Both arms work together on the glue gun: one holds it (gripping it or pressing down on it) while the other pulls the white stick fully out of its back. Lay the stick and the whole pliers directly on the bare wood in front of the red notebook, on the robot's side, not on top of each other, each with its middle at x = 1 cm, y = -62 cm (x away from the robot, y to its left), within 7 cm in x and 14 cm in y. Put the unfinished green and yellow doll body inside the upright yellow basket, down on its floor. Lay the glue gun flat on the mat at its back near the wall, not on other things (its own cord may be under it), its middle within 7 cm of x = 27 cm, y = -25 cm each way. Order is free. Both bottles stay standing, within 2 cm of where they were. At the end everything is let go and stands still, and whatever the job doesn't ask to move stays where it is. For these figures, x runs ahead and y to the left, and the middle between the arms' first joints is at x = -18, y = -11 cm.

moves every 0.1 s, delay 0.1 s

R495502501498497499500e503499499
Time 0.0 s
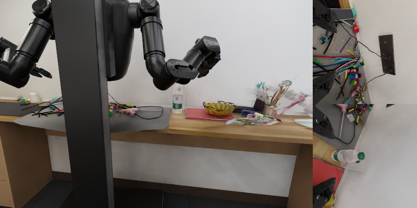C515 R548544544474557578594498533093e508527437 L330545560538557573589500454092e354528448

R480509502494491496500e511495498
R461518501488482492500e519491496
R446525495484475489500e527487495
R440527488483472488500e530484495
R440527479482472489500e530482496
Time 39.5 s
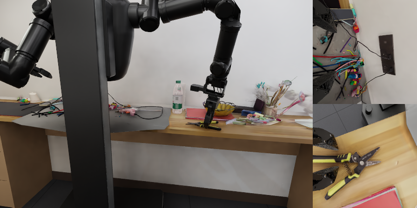C515 R569605504491598515550491586041e565461459 L330545560538557573589500454092e354528448

R500485501
R500485502
R500485502
R500485502
R500485501
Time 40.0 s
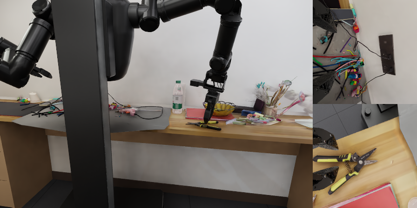C515 R568598504491598516550491586041e563457455 L330545560538557573589500454092e354528448

R500485501
R500490501
R501495501
hold
hold
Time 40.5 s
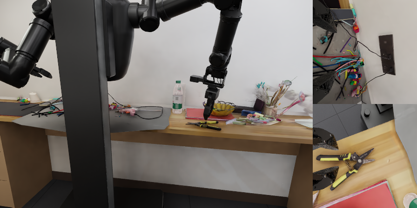C515 R568593504491598516550491586041e562454452 L330545560538557573589500454092e354528448

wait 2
R491502508500498501500e502504504
R466507531501493505500e507515515
R432509560503485511500e512528530
R404505580505479514500e514537544
R390496583506477514500e510538553
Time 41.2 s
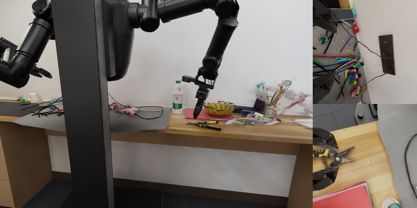C515 R550596519480597515538494592041e565461460 L330545560538557573589500454092e354528448

R385485575506475514500e505535558
R394477559506476511500e500529555
R415478540505481508500e496521545
R446484522503488505500e496511530
R479493509501495502500e498503514
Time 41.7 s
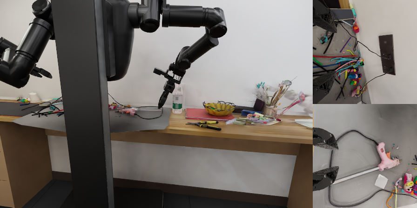C515 R500588548457590510502490599041e566475484 L330545560538557573589500454092e354528448

R496499501
hold
hold
hold
R496501503499499499500e499503507
R489505511497496495500e494508525
